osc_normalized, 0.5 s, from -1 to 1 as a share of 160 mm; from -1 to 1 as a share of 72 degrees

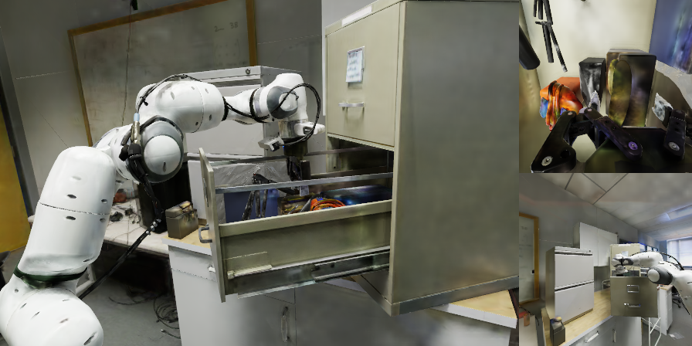R 659 -156 284, -2 -9 -100, 69 72 -8, 74. Camera -181 -571 569, 81 54 -23, 54 -84 -6

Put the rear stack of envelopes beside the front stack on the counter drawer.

[0.005, 0.010, -0.161, 0.002, 0.001, 0.001, -0.82]
